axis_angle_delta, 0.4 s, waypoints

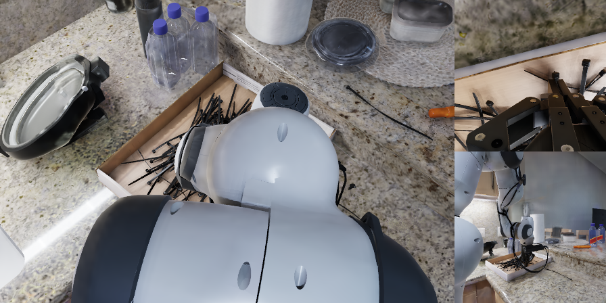R 535 204 24, 6 13 -99, -91 41 0, 4. Camera 98 12 861, 49 28 -82, 50 -86 0

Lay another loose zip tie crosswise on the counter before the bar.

position: -0.2 -0.9 5.6; rotation: -0.43 0.24 0.87 0.4; gripper: 0.0
